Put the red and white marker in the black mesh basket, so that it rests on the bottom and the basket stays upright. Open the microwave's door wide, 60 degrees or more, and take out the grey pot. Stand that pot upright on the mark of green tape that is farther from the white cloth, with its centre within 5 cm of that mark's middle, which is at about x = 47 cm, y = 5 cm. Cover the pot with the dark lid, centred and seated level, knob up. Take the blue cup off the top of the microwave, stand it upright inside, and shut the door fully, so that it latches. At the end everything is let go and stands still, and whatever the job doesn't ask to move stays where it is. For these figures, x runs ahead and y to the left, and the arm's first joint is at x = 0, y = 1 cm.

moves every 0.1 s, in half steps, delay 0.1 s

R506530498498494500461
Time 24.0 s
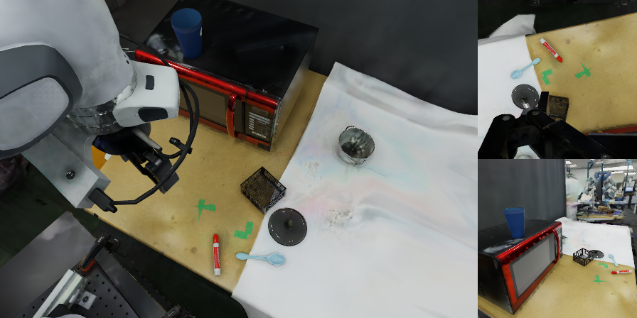C563 R457618302502600495423505564089e381534214

R512558494498486502461
R518584492498480502464
R520572492498484502474
R522576492498482500484
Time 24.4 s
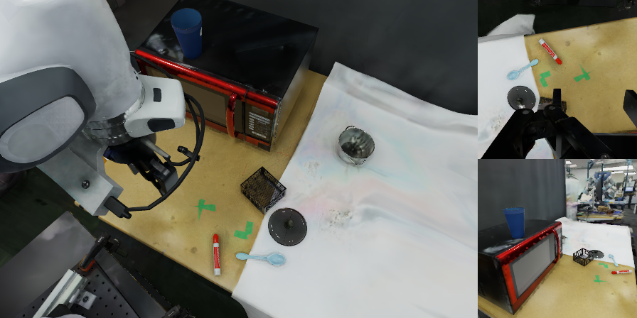C563 R458625301501600494420504560062e382534215

R524578492498480500494
R526586492496476500500
R522568494496482500500
R522572494496480500500
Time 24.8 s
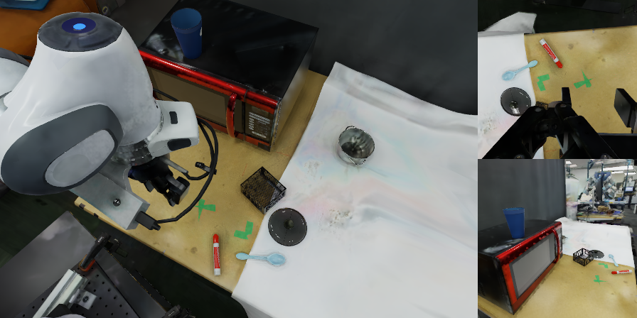C563 R461639299500600492415504552050e386532219

R524576496498480500500
R526588494498476500500
R522570494498482500500
R522574494498480500500
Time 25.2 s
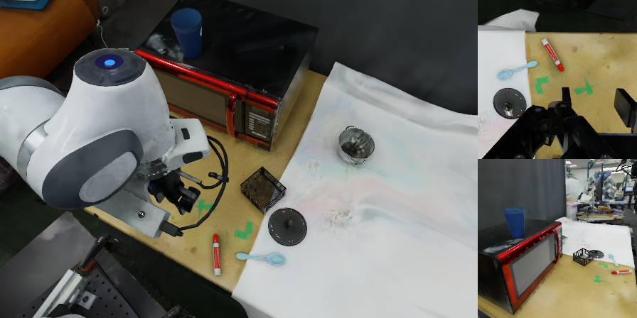C563 R463650298500600491410504544050e391530224

R524576496498478500500
R526588494498476500500
R520570494498482500500
R522574494496482500500
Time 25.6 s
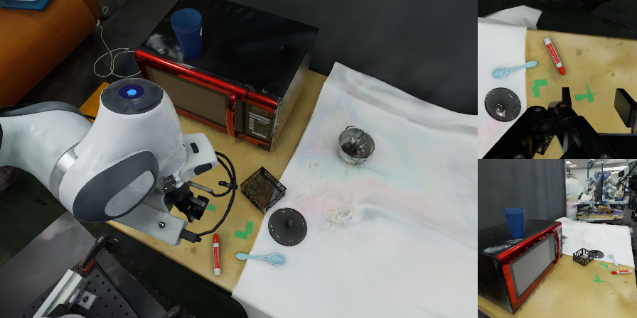C563 R465661297500599490407504536050e398529231

R524578494496480500500
R526588494496476500500
R522572494498480500500
R524578494498480502500
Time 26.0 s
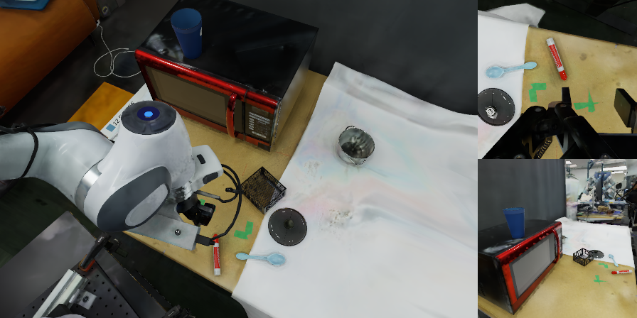C563 R467672296500599488404503528050e405530239

R526582494498480502500
R530590492496478500500
R528572494496482500500
R530576494496480500500
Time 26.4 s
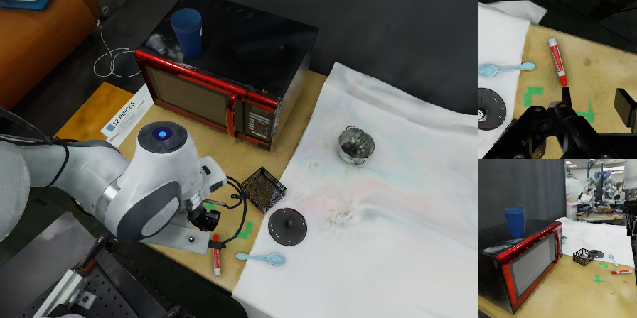C563 R469683294500599487402502519050e413532248

R534580496498478500500
R538590496498476500500
R534572496498482500500
R536578496496482502500
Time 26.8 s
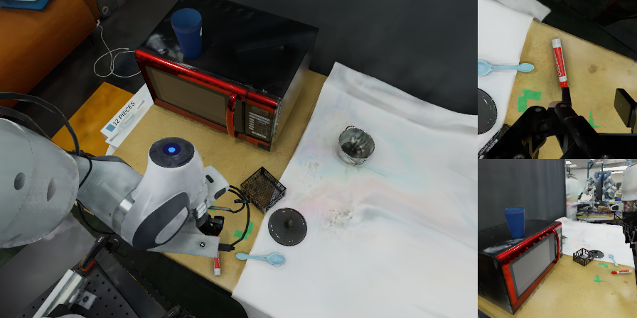C563 R471694293500599486401502510050e422536256

R538582496496480500500
R540588496498478500500
R534576496498482500500
R532570498498484500500
